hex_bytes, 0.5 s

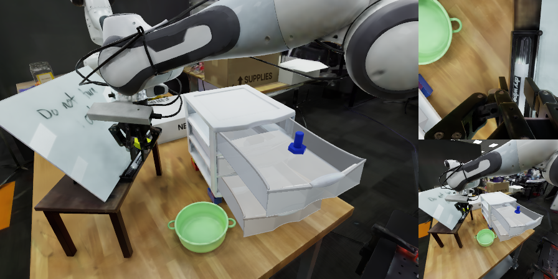R -209 355 546, -8 100 -2, -99 -8 10, 28. Camera 594, -2 49 87, 100 4 0

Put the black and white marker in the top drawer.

7FD7FC80780E7F9804AF2
